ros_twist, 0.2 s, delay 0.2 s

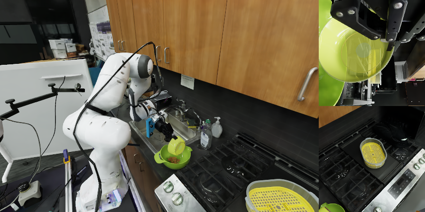R 401 95 317, 13 -99 -9, 1 -9 100, 3. Camera -5 -503 912, 41 79 -46, 88 -48 -4

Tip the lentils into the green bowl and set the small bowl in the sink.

twist: {linear: {x: -0.032, y: 0.199, z: -0.023}, angular: {x: 1.44, y: 0.25, z: 0.01}}
gripper: {position: 0.000}
